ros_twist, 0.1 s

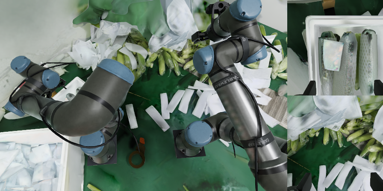R 376 -304 680, 49 1 -87, 2 -100 0, 88. L 308 477 400, 8 -7 -99, 74 -66 11, 87. Camera -195 13 1270, 46 -2 -89, -7 -100 -1

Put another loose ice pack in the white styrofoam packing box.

right_twist: {linear: {x: 0.000, y: 0.000, z: 0.000}, angular: {x: 0.00, y: 0.00, z: 0.00}}
right_gripper: {position: 0.088}
left_twist: {linear: {x: -0.071, y: 0.116, z: -0.007}, angular: {x: -0.01, y: 0.05, z: 0.83}}
left_gripper: {position: 0.087}
